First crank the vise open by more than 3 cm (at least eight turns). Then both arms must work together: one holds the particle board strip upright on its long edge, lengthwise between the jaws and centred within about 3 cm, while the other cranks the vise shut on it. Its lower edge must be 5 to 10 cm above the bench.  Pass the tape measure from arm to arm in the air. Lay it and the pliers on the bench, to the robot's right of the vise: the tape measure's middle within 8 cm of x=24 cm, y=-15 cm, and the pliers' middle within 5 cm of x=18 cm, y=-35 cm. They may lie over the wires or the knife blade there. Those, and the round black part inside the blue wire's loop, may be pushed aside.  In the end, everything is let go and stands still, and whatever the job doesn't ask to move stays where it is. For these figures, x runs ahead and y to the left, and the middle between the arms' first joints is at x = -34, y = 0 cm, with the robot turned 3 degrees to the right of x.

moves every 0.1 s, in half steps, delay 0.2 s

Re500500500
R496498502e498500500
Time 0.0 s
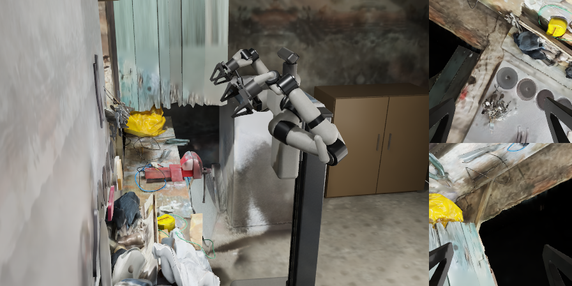C520 R500614763423563488482460410089e583643812 L513611639421561491542543420089e607642614

R490498503494500499500e494500501
R485498504494500499500e492502501
R482498502492502499500e488500503
R478496502492502499500e486500502
R474496501490500499500e483500504
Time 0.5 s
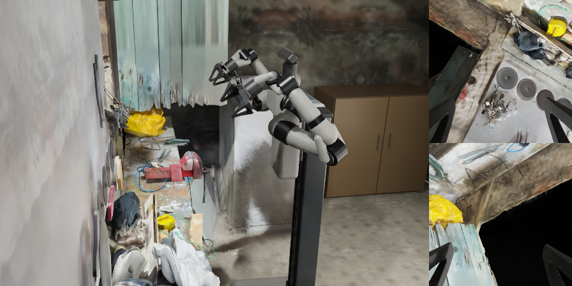C520 R498614764424564487481459411089e582643813 L513611639421561491542543420089e607642614

R470498501488500499500e481500504
R466496500488500499500e479500504
R462496500488500499500e475498503
R460496498486502500500e475498503
R458498495486502498500e473498503
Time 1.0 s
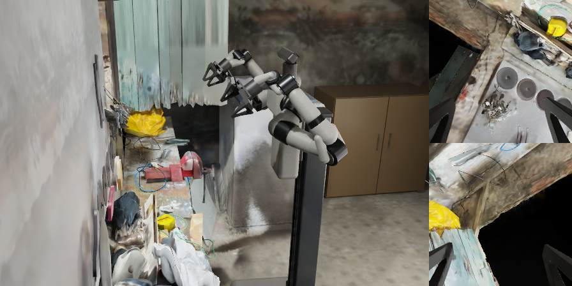C520 R490615764426564481480451415089e576643814 L513611639421561491542543420089e607642614

R456500493486500498500e469496505
R453498491486500498500e467494504
R451500489486500498500e467492504
R451502485488500499500e465490504
R452502483488500497500e464490502
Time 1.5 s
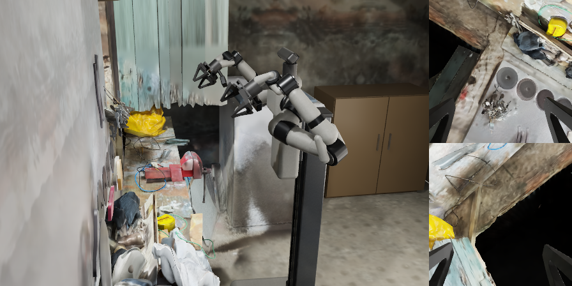C520 R479616762427564475478443421089e570642815 L513611639421561491542543420089e607642614

R452502479488498497500e464488502
R451502474488498499500e464486502
R451504472488500499500e464486500
R453506469490500499500e464484500
R456506465492498499500e464482498
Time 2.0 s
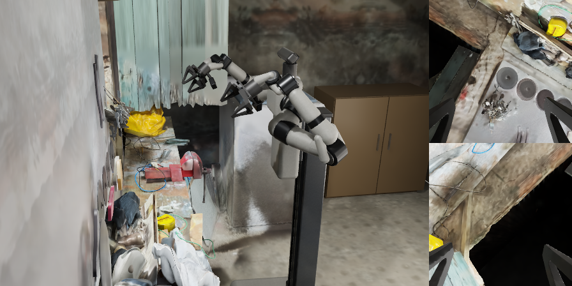C520 R467619757431564467476436427089e561639815 L513611639421561491542543420089e607642614

R460508459494498499500e464480498
R462508458494498499500e464478496
R465510454494498499500e466476496
R469512452496498500500e468474494
R473512451498496500500e470474495
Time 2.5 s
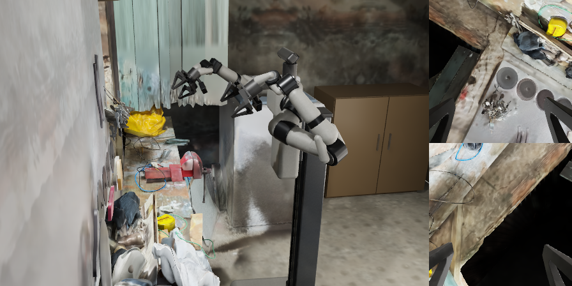C520 R456625747434564462475433430089e552635815 L513611639421561491542543420089e607642614

R479514449e471472493
R483514450500496502500e475472493
R488516448e477470493
R494518447502496504500e479470492
R498518449504494504500e481468492
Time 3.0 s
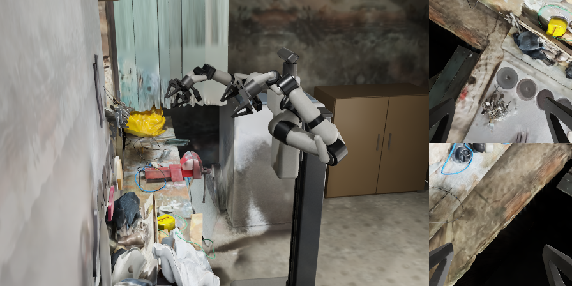C520 R451632734437566459476433430089e545629813 L513611639421561491542543420089e607642614

R506522450504494504500e483468492
R507520454503496506500e487468492
R513522457505494507500e489468491
R519522458506492505500e491466491
R521522460505494507500e493466491
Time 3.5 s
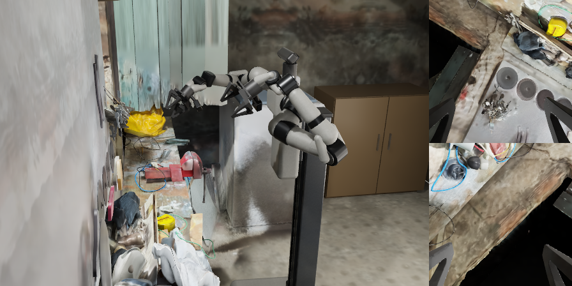C520 R452640721438566458480435427089e541622811 L513611639421561491542543420089e607642614

R524524464505494509500e495466491
R528524469505492507500e499468492
R531522473507492507500e501468492
R533522477507494509500e503468492
R536524480505492509500e505470492
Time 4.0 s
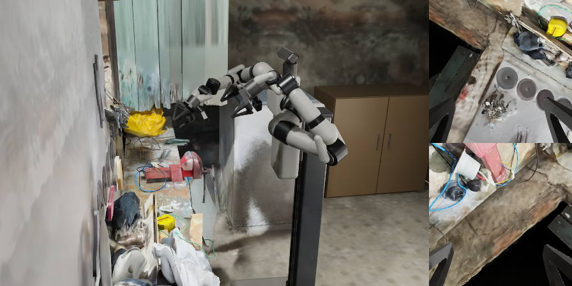C520 R460650711439566457488438422089e539614809 L513611639421561491542543420089e607642614

R538522482505492509500e505472492
R538520486507492509500e507472493
R540520488505492507500e507472493
R539518490505492509500e509474495
R539518492505492509500e511476495
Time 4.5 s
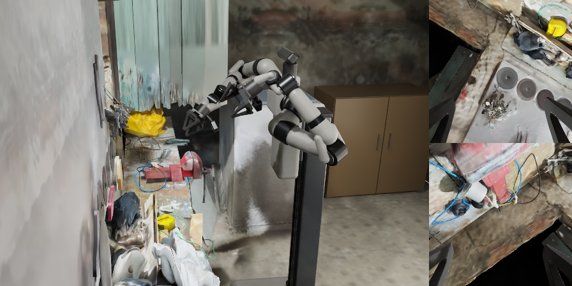C520 R471658707439566456497443418089e541607807 L513611639421561491542543420089e607642614

R541516494503492506500e511476495
R539512496503492506500e511478495
R536512498503492506500e510480497
R534512502503494506500e510482497
R534512502501494506500e510482497
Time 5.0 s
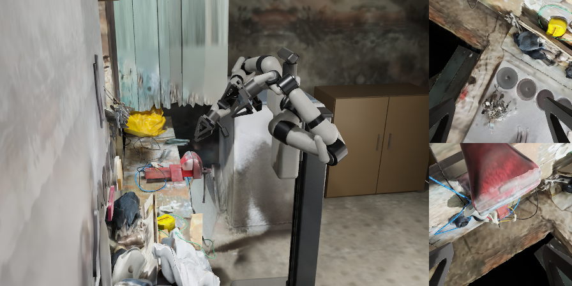C520 R483665705440566455506447415089e543601806 L513611639421561491542543420089e607642614

R532510504501494506500e510484497
R526508505502494504500e510486497
R522506504502496504500e508486497
R520504504502496504500e508488497
R518504502e506492499
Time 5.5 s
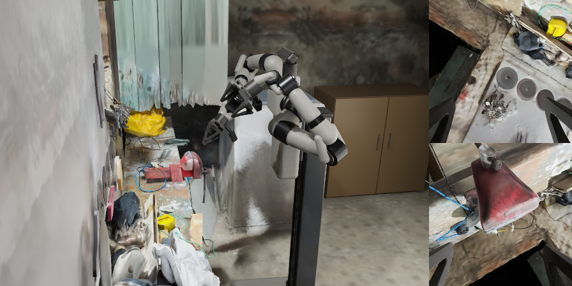C520 R491668706440565453511449415089e546598805 L513611639421561491542543420089e607642614

R512502501e504494498
R510502501500498502500e504496498
R504498500e502496498
R502500500e500498500
hold
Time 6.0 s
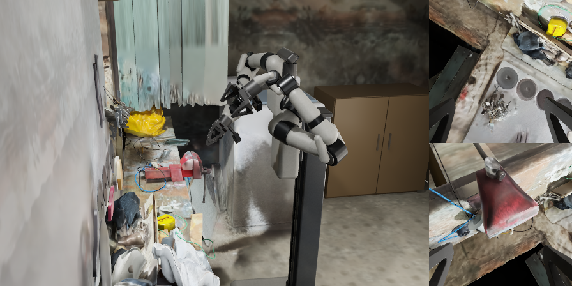C520 R495670707440564452514450415089e547596805 L513611639421561491542543420089e607642614

hold
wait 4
L498500500e498500500
L494500497502500500500e496500498
L491496493506500499500e492498495
L483496488510500499500e487496492
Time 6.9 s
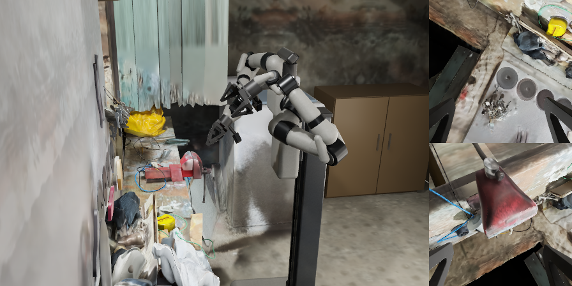C520 R495670707440564452514450415089e547596805 L513611639421561491542543420089e607642614

L476494483512500499500e481496490
L470492481514500498500e477494487
L466490480516498498500e473492485
L460492479518498498500e472492485
L456496477521498496500e470490485
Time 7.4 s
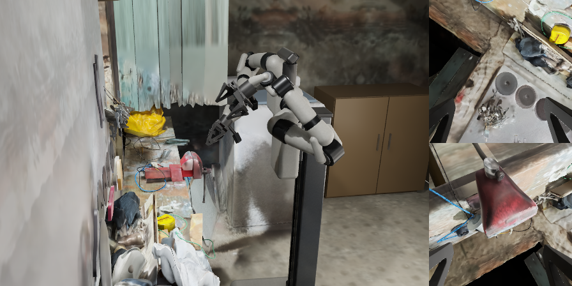C520 R495670707440564452514450415089e547596805 L508611636423564498543549424089e603642612

L453496473521498494500e468486484
L447500472521498494500e464484484
L443504474521496492500e464482484
L443510474521494490500e462480484
L441512473519494488500e462478484
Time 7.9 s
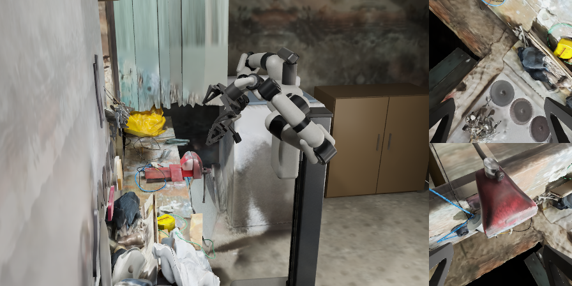C520 R495670707440564452514450415089e547596805 L496613630428568509548559436089e595639608

L439520471520494486500e461476486
L439522471518492486500e463472486
L441530471516490484500e465472488
L445536472514488481500e465470490
L449542472512486481500e469468491
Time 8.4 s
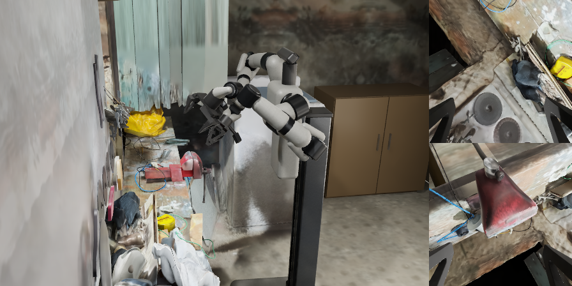C520 R495670707440564452514450415089e547596805 L481621623437576519560562450089e586634604

L453544469510486481500e471466493
L459552467508486479500e473464493
L466556464506484479500e476464495
L474558465502482478500e478464498
L484560462500482478500e482464498
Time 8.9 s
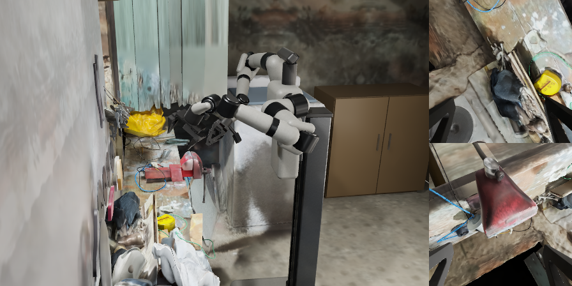C520 R495670707440564452514450415089e547596805 L470637617452585522577552464089e578626602

L492560459500482478500e486464498
L501560454498482478500e488464501
L509558453494482479500e492466501
L515554453492482481500e494466501
L523552452492482481500e496466504
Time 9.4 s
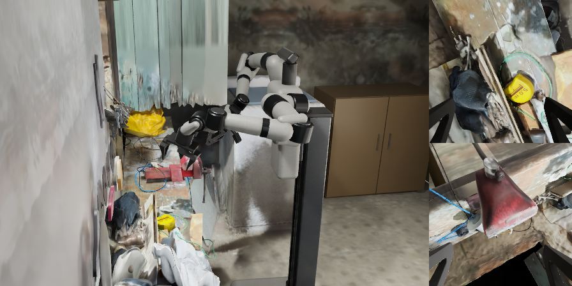C520 R495670707440564452514450415089e547596805 L468656608470594517592533478089e574618602

L530552451492482479500e498470504
L534544449492482481500e500472504
L533536453492484485500e502474504
L537534456491486487500e504474504
L537532458491488487500e504478504
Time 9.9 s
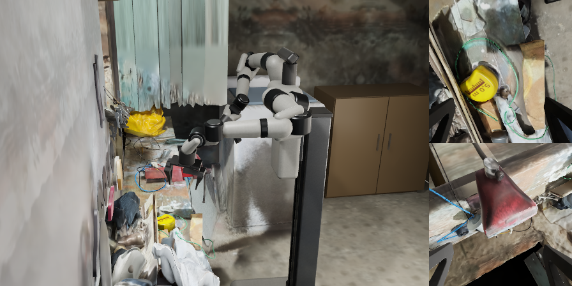C520 R495670707440564452514450415089e547596805 L477672597488599508599512491089e573611603

L535526460491488487500e504482504
L528516467493490491500e504486502
L523510474495492493500e504488502
L521512478495494493500e504490502
L514508483496496498500e502494502
